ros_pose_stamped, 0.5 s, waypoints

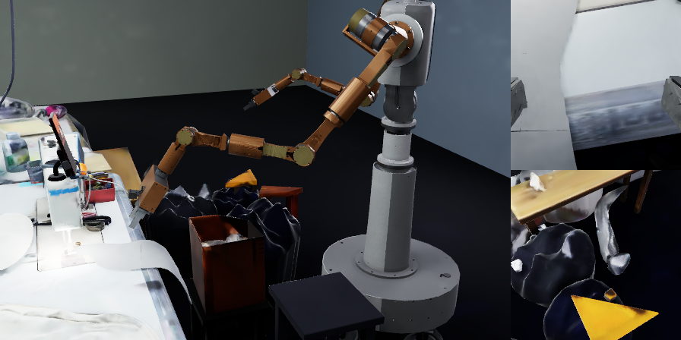R 745 -421 105, 81 2 -58, 2 -100 0, 84. L 676 813 62, 48 29 -83, 49 -87 -3, 65. Base. Head 36 50. Camera -125 2132 761, 29 -89 -34, -95 -31 0
right_pose: {position: {x: 0.7448, y: -0.4213, z: 0.1049}, orientation: {x: -0.889, y: -0.007, z: -0.458, w: 0.005}}
right_gripper: {position: 0.0838}
left_pose: {position: {x: 0.6758, y: 0.8130, z: 0.0623}, orientation: {x: -0.926, y: -0.238, z: -0.279, w: 0.087}}
left_gripper: {position: 0.0645}
base: {forward: 0.0000, left: 0.0000, turn_left: 0.000}
head: {pan: 0.627, tilt: 0.872}

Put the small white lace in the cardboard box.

right_pose: {position: {x: 0.7447, y: -0.4214, z: 0.1049}, orientation: {x: -0.889, y: -0.007, z: -0.458, w: 0.005}}
left_pose: {position: {x: 0.6799, y: 0.8357, z: 0.0555}, orientation: {x: -0.928, y: -0.265, z: -0.249, w: 0.076}}
left_gripper: {position: 0.0629}
base: {forward: -0.0001, left: -0.0001, turn_left: 0.000}
